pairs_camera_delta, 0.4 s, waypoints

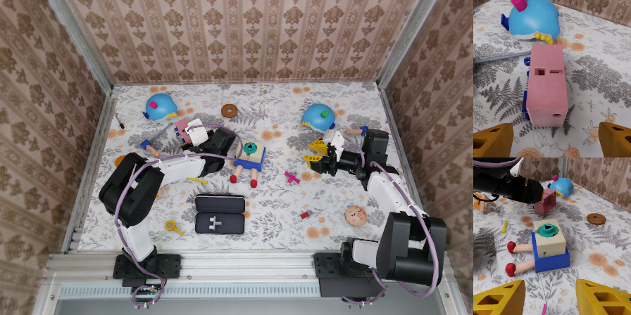R 222 -14 889, -85 -23 47, 44 -79 42, 36. L -139 -60 1019, -40 -41 82, 86 -48 18, 61. Camera 958, -3 -49 -87

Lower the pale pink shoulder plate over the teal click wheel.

R: position x=+0 y=+0 z=+0 rotation rx=+0.1 ry=-0.1 rz=+0.0 grip=-1 | L: position x=-3 y=+11 z=+8 rotation rx=-1.7 ry=-2.7 rz=+0.6 grip=+1
